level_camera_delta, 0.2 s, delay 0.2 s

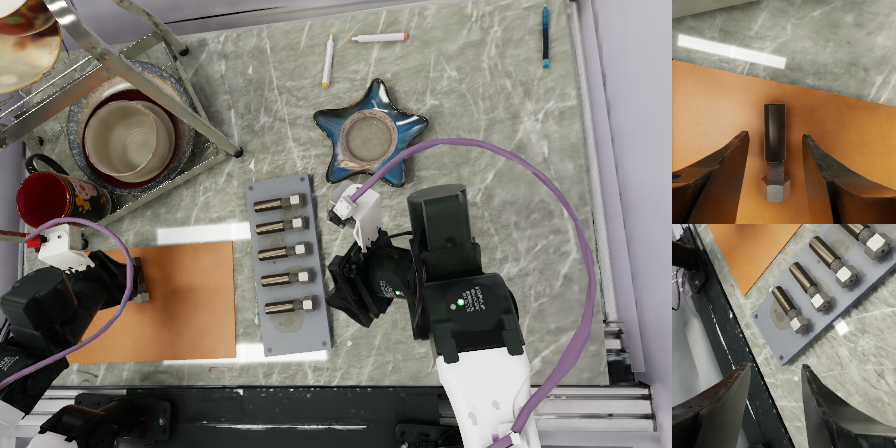R -72 526 -29, -84 53 8, 43 58 69, 43. L -495 649 -13, -17 75 64, 97 0 26, 45. Camera 707, -14 98 10, 99 14 0

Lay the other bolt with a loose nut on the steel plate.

R500500500500500500501 L500521500500499500501
